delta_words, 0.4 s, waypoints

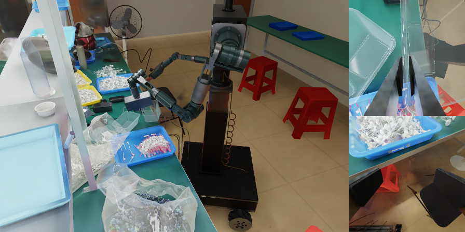R -207 902 1869, -73 68 11, 15 0 99, 80. L -194 842 1273, 9 92 39, 96 -19 21, 8. Base. Camera 954, 0 56 83, 100 0 0

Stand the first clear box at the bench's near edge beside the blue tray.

R right 0 L right 1 down 21 tipaway 0 close 2 B500500500
